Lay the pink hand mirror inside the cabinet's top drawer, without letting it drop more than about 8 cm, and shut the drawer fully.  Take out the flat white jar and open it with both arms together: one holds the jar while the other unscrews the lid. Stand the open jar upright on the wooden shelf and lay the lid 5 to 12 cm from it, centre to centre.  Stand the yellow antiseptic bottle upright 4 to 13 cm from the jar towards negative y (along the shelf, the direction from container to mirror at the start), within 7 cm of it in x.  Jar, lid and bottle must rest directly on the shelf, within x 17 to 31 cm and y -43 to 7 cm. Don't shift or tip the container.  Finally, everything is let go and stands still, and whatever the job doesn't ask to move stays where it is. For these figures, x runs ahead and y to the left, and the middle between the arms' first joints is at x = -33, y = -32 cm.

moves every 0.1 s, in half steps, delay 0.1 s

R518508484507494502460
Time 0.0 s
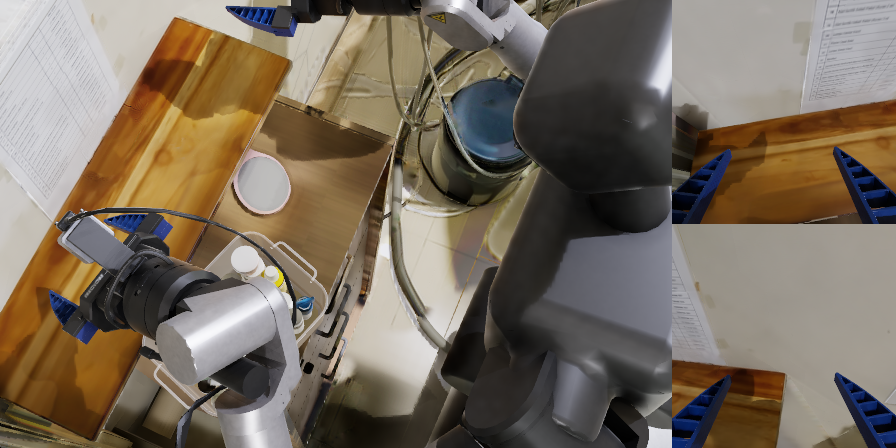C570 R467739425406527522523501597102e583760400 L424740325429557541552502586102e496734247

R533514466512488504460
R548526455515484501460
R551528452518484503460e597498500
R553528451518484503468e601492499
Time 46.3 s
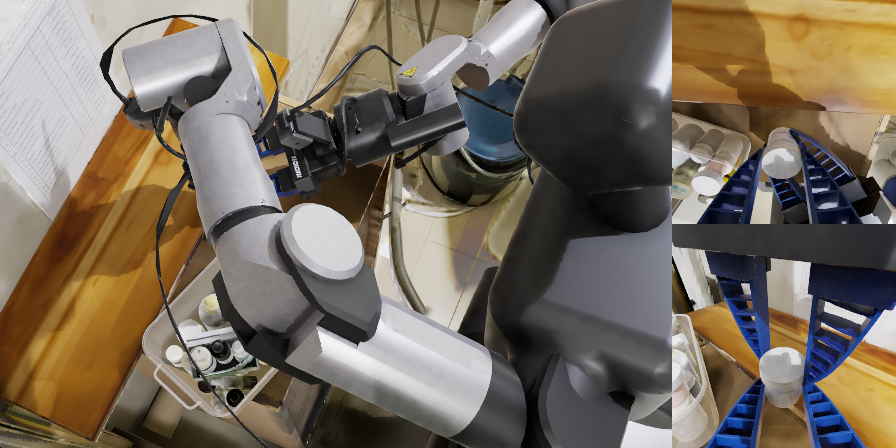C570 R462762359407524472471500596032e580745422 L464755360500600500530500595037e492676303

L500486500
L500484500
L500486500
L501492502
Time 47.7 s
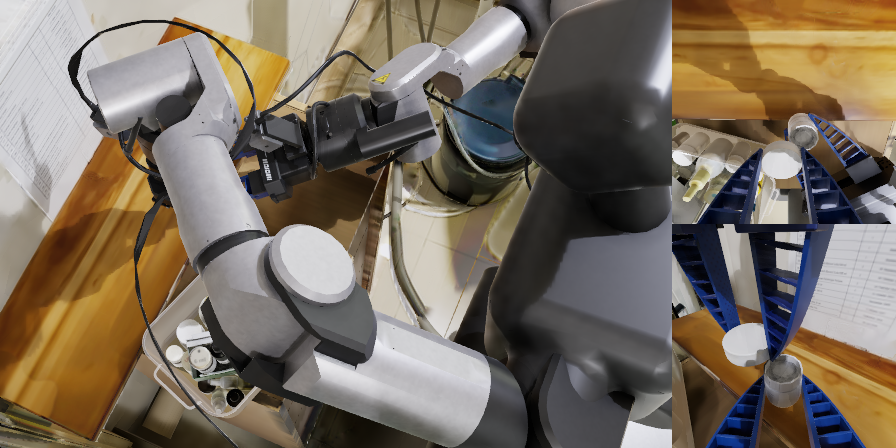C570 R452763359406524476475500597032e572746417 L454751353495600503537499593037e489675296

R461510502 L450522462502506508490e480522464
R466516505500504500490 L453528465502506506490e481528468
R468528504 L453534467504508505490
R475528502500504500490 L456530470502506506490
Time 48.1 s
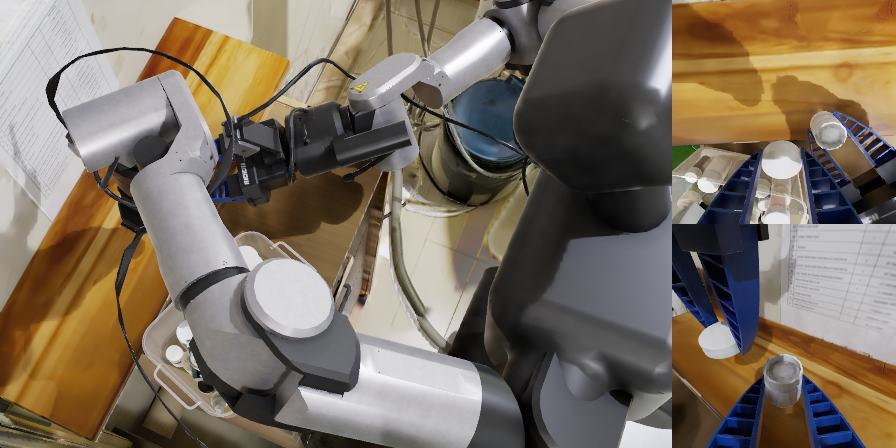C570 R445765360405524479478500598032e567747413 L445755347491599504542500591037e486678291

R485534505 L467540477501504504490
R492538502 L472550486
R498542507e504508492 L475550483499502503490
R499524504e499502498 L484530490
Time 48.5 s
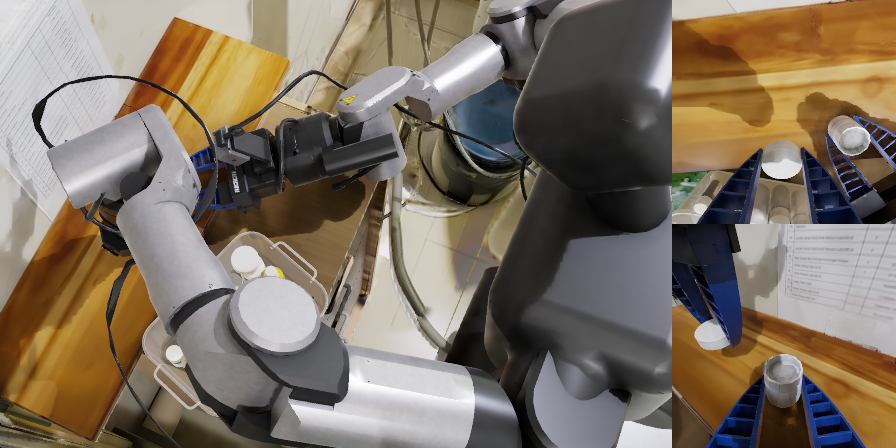C570 R442771360405524480479500598032e566750409 L438762343488599507545499589037e484682287

R501512502 L492526496
R501504502 L494528500
R501504502 L495530497
R501504502 L492524496e496524499
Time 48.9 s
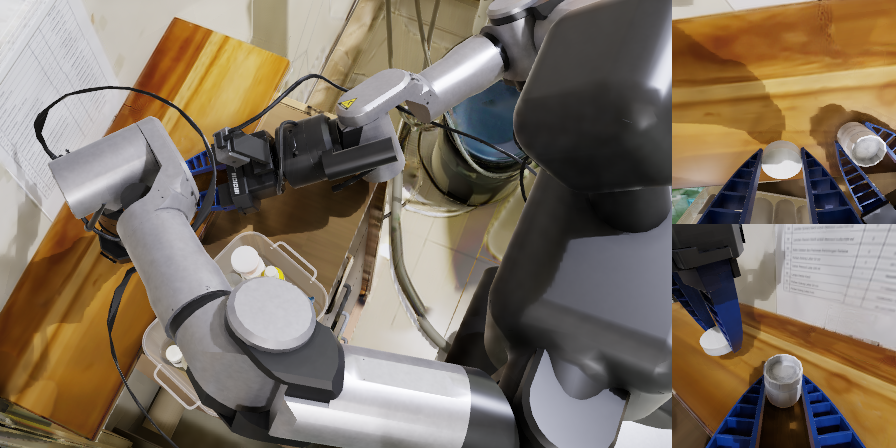C570 R441774360405524480480500598032e566750409 L436769342487599507546500589037e483686288

R501504502 L495520497e496522499
L500518500
L498518501
L496516501
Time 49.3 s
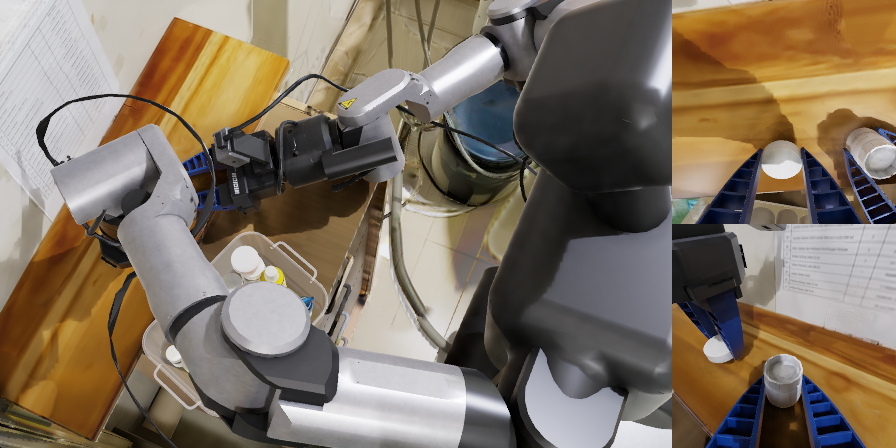C570 R441774360405524480480500598032e566750409 L435772341487599506546500589037e483689288

L496516501
R500500500500500500520 L496510499500500500518
R500500500500500500520 L497504499500500500518
R500500500500500500518 L499502498500500500515
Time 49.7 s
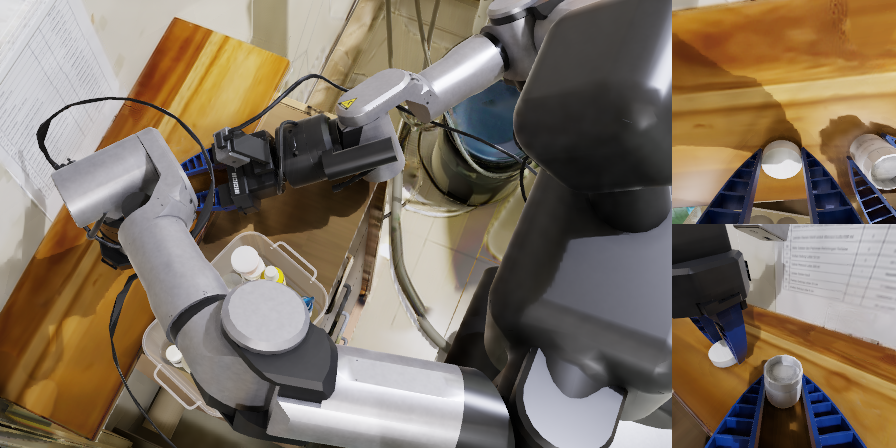C570 R441774360405524480480500598041e566750409 L434774342487599506546500589045e483691289

hold
hold
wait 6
R513496502 L504480499500502500500
R527490504 L506462498501506502500
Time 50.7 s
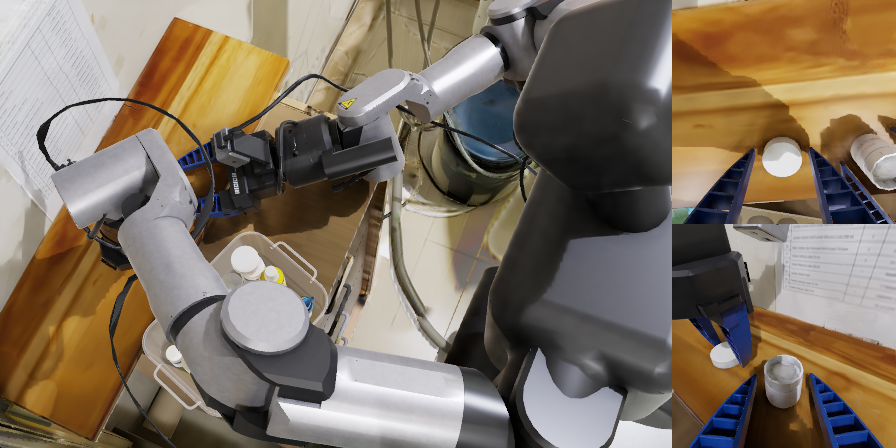C570 R442774360405524480480500598051e567750409 L435774341488599506546500589053e483690288

R540488508 L513440496503512503483
R545486510 L523432493503518503483
R539488510 L521440493503516503490
R545488521497502499500 L531448492505520503500
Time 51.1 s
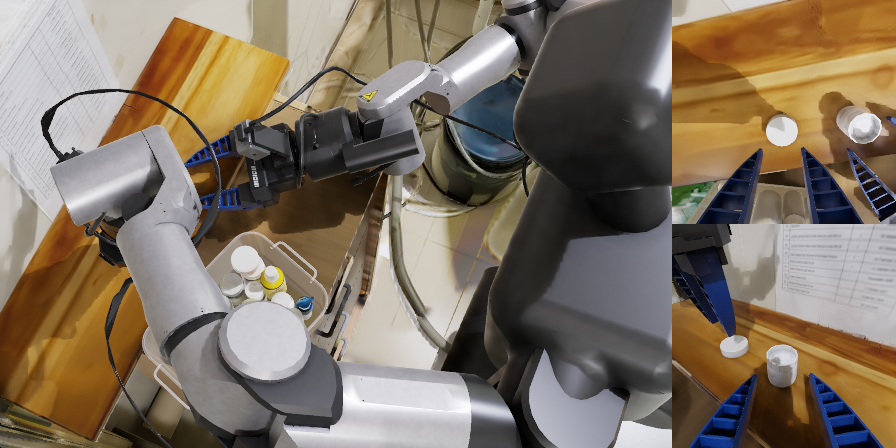C570 R449771362405524480480500598051e572749413 L438764340487599509554500584038e483683281

R554488537497504499500 L544450486506526504500
R543490534 L534460489504520505500
R540492537500504500500 L537466490504522505500
R546488544500506500500 L548468486506526504500
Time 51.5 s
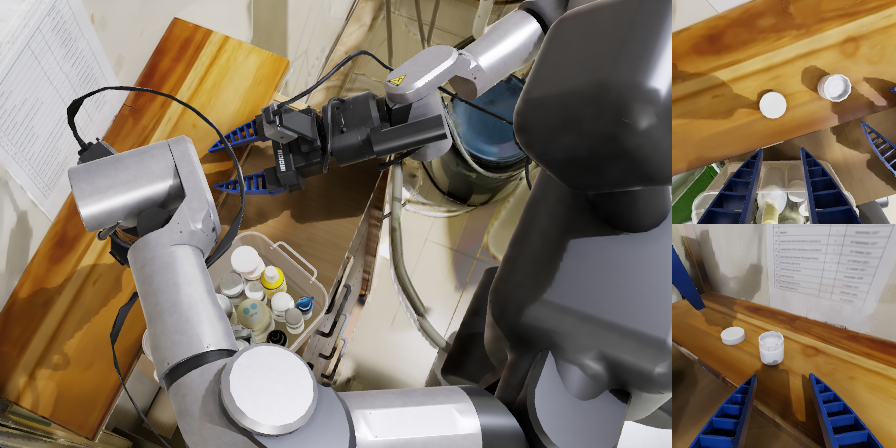C570 R458769368405524482481501598051e581748419 L445755337486598514566499575037e484677271

R543492543500506500500 L542470486506522504500
R543492541500506500500 L549478484504522505500
R547492546e552474529 L561482480504524505500
R544492544500506500500e547472529 L557486481503522503500
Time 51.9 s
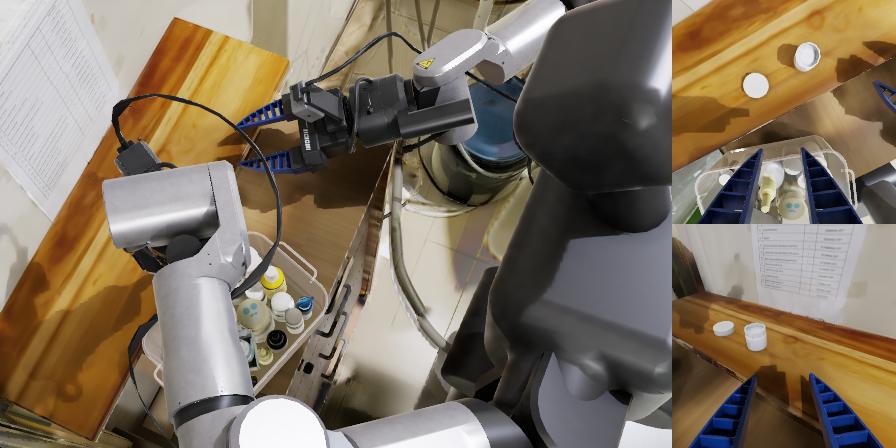C570 R467768376404524485485501599051e591745423 L455751334486597519578499563037e487673261

R543490543 L556492479505522503500
R545490540500504500500 L560496478506522504500
R541492541500506500500 L558498479504520505500
R528496527 L538498488503512503500
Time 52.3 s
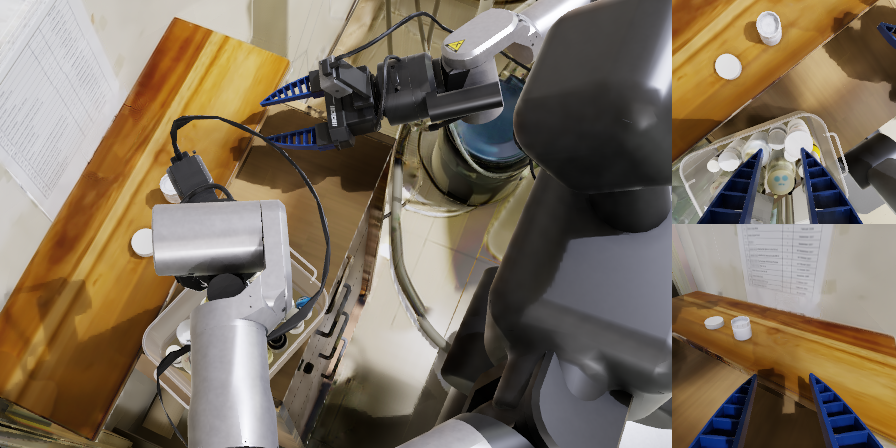C570 R475766385404524488488501599051e600740428 L468750329487596524587499550037e490672251

R521496520 L530498490503510501500e505510477
R521494520500502500500 L530498490503510501500e505510477
R520494523 L530502488501508502500
R516494518 L522502491501508502500
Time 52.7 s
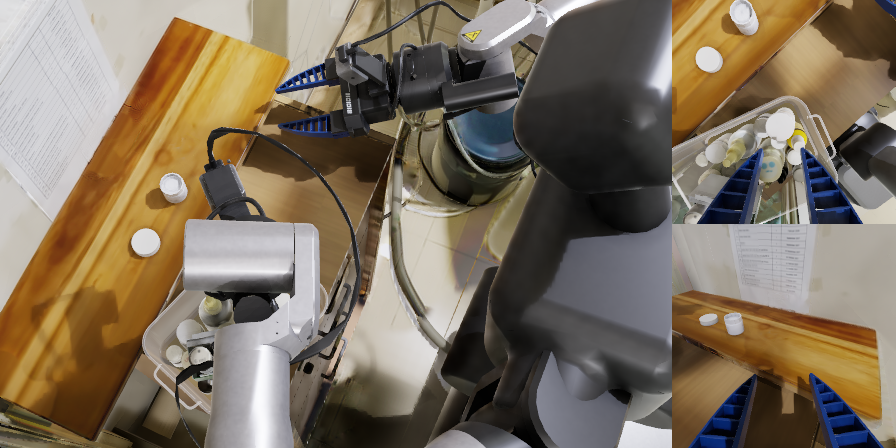C570 R480765389404524490490501599051e606737429 L475750327488596527590499544037e492672245

R513496515501502502500 L519500494501506502500
R512496511 L515498495501506502500
R511498509 L513498496
R509496510500502500500 L511498496503504501500
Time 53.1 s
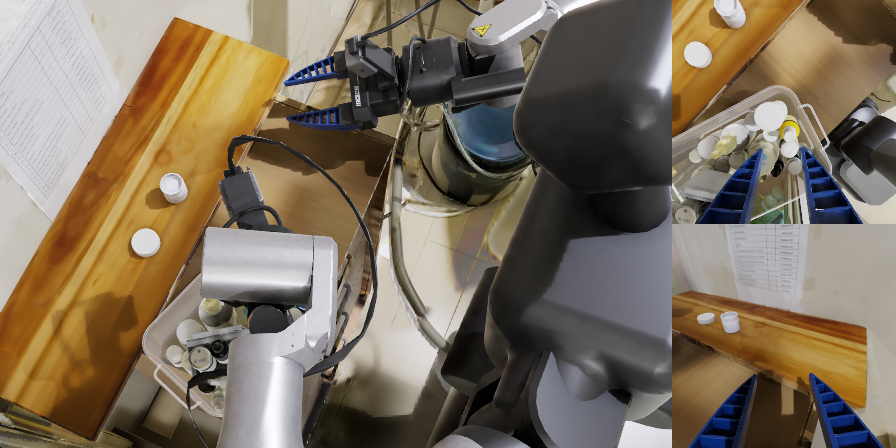C570 R483765391403524490490501600051e610735429 L478750325488595527592500540037e494672243

R510496511 L514498498503504501500
R508496510 L511498496
R504498505 L506498498
hold
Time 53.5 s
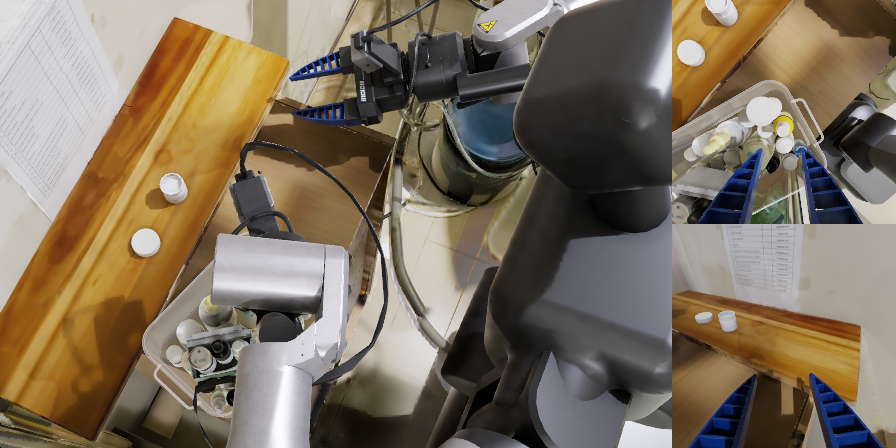C570 R484765393403524491491501600051e612734429 L481750324489595528593500538037e494672241

hold
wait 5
L499514504500502500493
L497526509500502500493
L499544509
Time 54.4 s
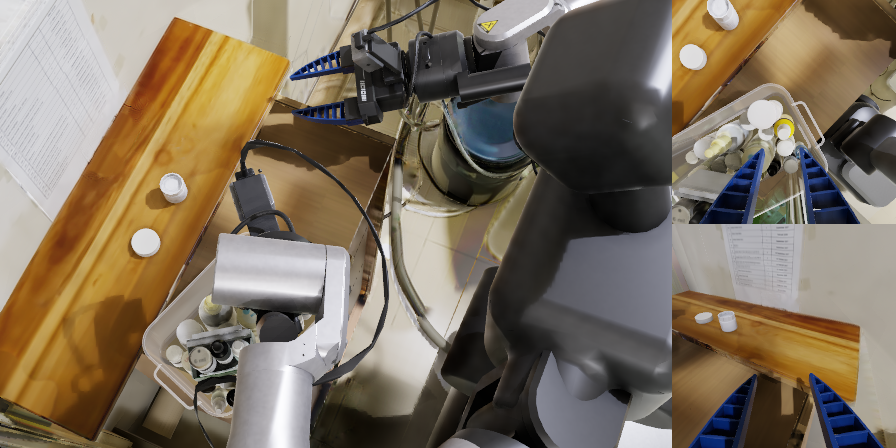C570 R485764393403524491491501600051e612734429 L480751325488595529593500537033e494673242

L497554511
L497556511
L497550511
L498540507
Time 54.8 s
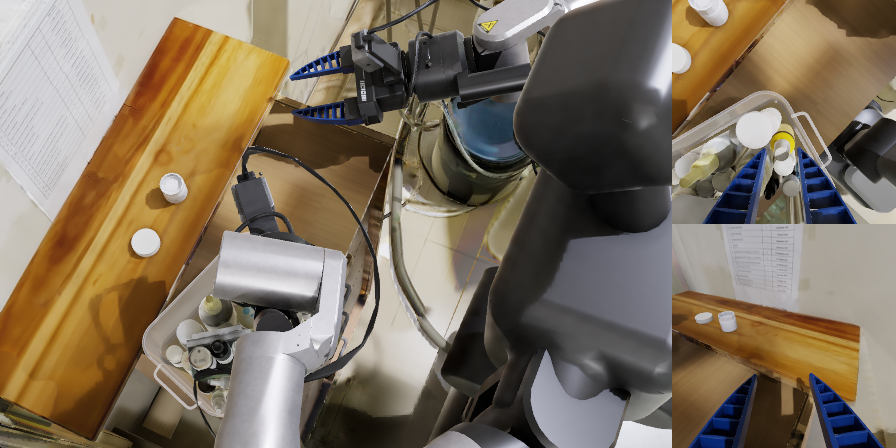C570 R485764393403524491491501600051e612734429 L479760328488595529593500537031e491676245

L499532504
L498518501
L500508500
L500504500500500500469
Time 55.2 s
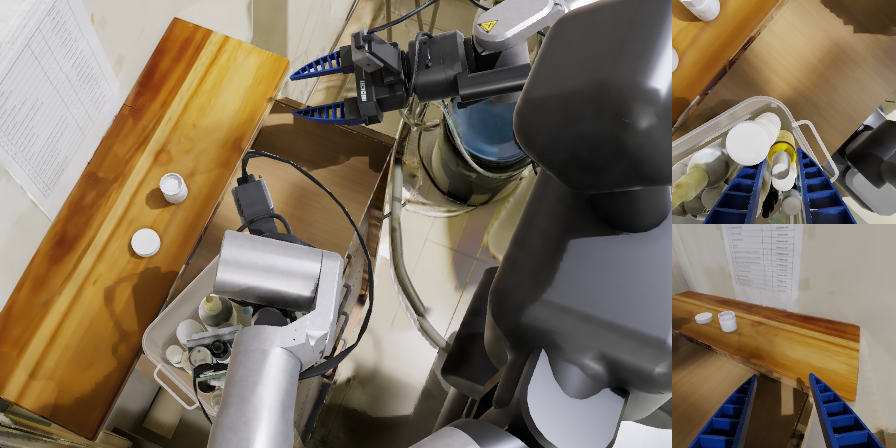C570 R484764393403524491491501600051e612734429 L479765329488595529593500537031e489678247

L502504499500500500469
L503504497499500498483
L503504497499500498483
L501504497497500499483
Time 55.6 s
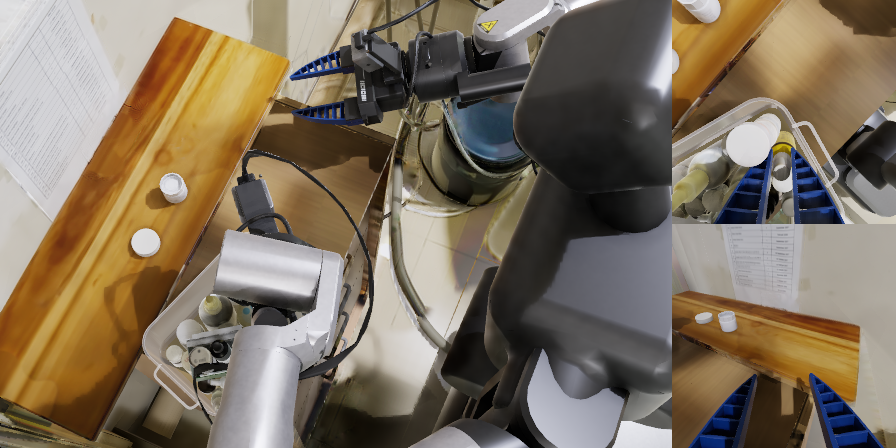C570 R484764393403524491491501600051e612734429 L479765329488595530593500537018e489678248

L501504497
L501504497
L503496497
L504488499
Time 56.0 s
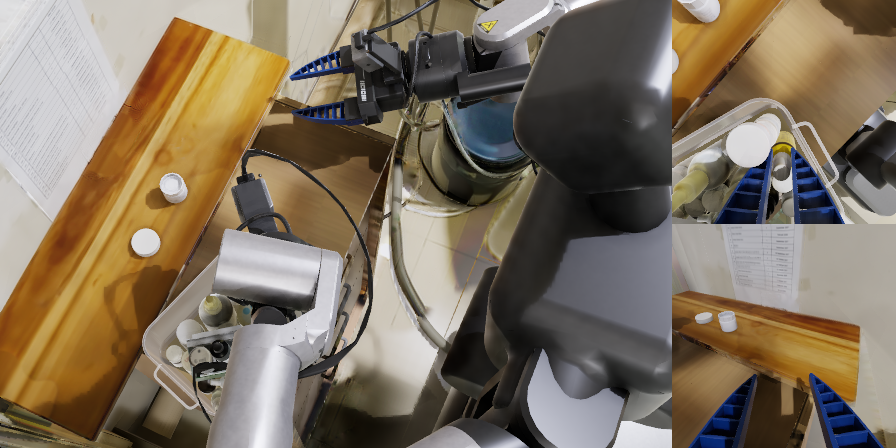C570 R484764393403524491491501600051e612734429 L479765330488595529593500537018e489677248

L504474501
L501460504
L500446506
L498438507
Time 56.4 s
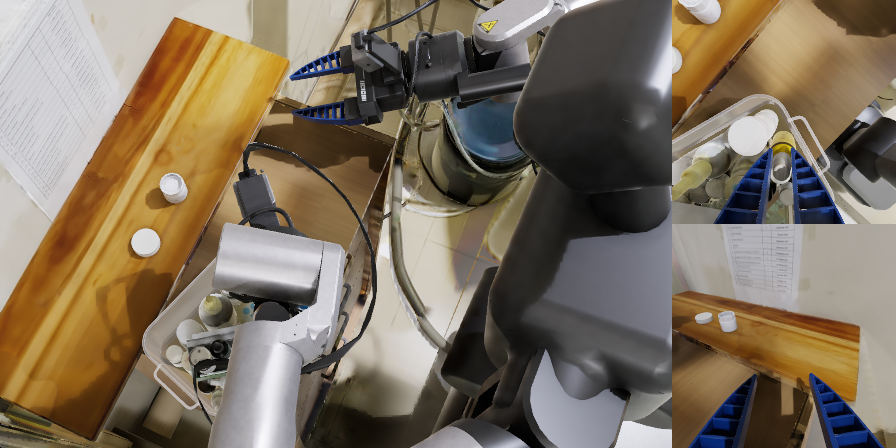C570 R484764393403524491491501600051e612734429 L480760329489595528593500537018e490676247

L498430507e510488491
L497428505e510488491
L500424506
L497420505
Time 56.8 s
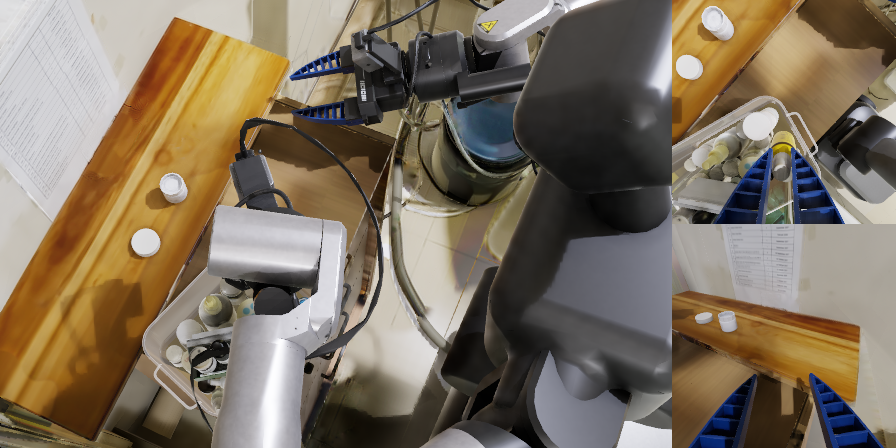C570 R484764393403524491491501600051e612734429 L481749330489595528593500537018e491673246

L497448505
L497480505
hold
hold
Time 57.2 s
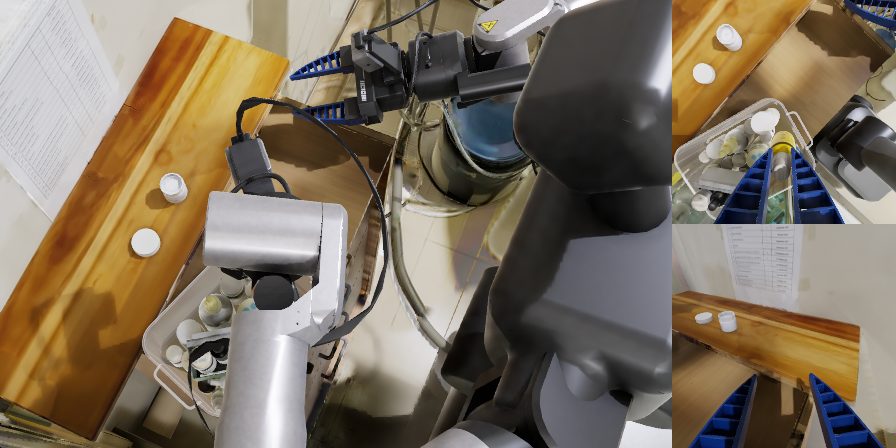C570 R484764393403524491491501600051e612734429 L480739330489595528593500537018e493670247

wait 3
L499496523
L498496545
L493496563502500499490
L487498570501498502490
L488498567
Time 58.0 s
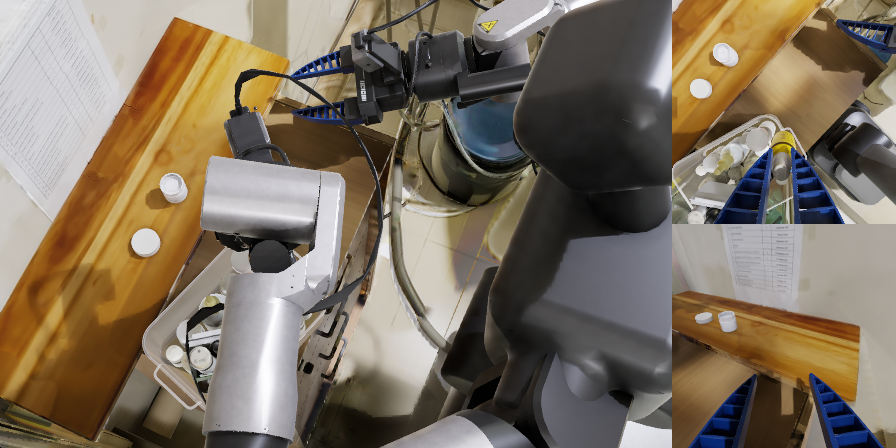C570 R484764393403524491491501600051e612734429 L480738340489595529593500537018e490669255

L479502564500496500490
L466506562500490500490
L462510559500488500490
L459512554498488501490
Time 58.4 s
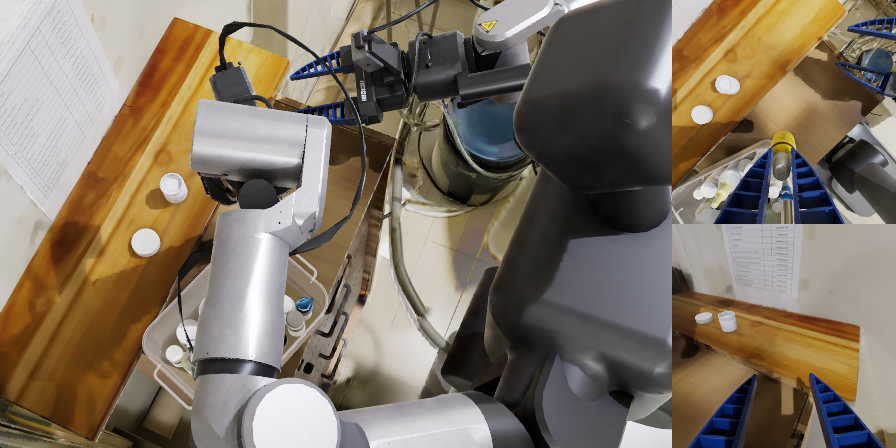C570 R484764393403524491491501600051e612734429 L475739353487595529591500542018e487670269

L452514552498486501490
L449516550500486500490
L468512530500492500490
L468512530498492501490
